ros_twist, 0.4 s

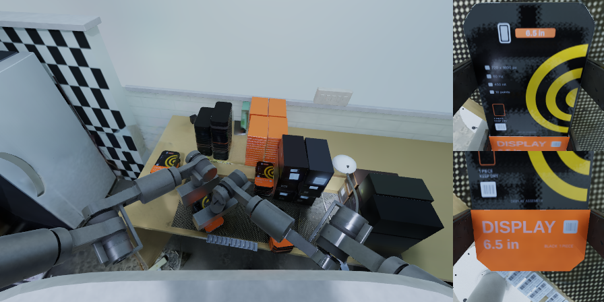R 475 64 47, 21 15 -97, 56 -83 -1, 87. L 546 113 52, 1 1 -100, 57 -82 0, 85. Base. Camera 61 1 911, 69 0 -73, 0 -100 0

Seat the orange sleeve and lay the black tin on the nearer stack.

right_twist: {linear: {x: -0.012, y: -0.012, z: 0.001}, angular: {x: -0.02, y: 0.01, z: 0.00}}
right_gripper: {position: 0.084}
left_twist: {linear: {x: -0.002, y: -0.003, z: -0.001}, angular: {x: 0.00, y: 0.00, z: 0.00}}
left_gripper: {position: 0.076}
cmd_vel: {linear: {x: 0.000, y: 0.000}, angular: {z: 0.000}}
